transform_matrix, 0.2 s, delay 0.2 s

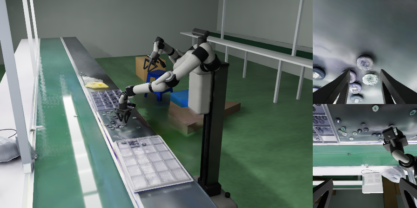R 276 -251 345, 57 -1 -82, 2 100 0, 89. L 493 -113 36, 1 0 -100, -54 84 -1, 41. Camera 939 1685 828, -33 -88 -34, -93 36 0
right matrix: -0.821 0.018 0.571 0.276 0.015 1.000 -0.010 -0.251 -0.571 0.000 -0.821 0.345; gripper: 0.089
left matrix: -0.842 -0.540 0.007 0.493 -0.540 0.842 -0.003 -0.113 -0.004 -0.006 -1.000 0.036; gripper: 0.041

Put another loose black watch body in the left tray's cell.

right matrix: -0.821 0.017 0.570 0.276 0.015 1.000 -0.009 -0.251 -0.570 0.001 -0.822 0.345
left matrix: -0.842 -0.539 0.007 0.492 -0.539 0.842 -0.005 -0.114 -0.003 -0.008 -1.000 0.034; gripper: 0.042
